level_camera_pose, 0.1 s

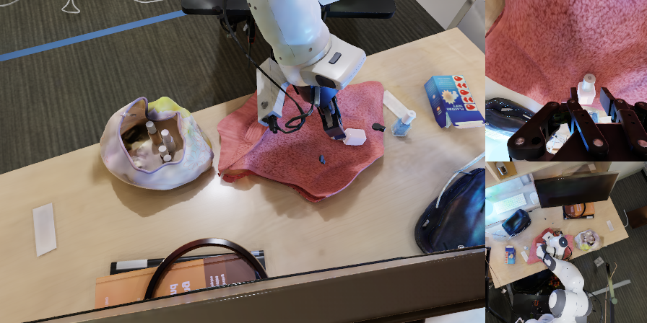R 195 542 357, 48 87 -12, 1 13 99, 36. Camera 607, 1 89 45, 100 -1 0
R549636339548587488501513599036

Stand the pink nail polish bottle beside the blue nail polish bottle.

R550640338547587486499516599036
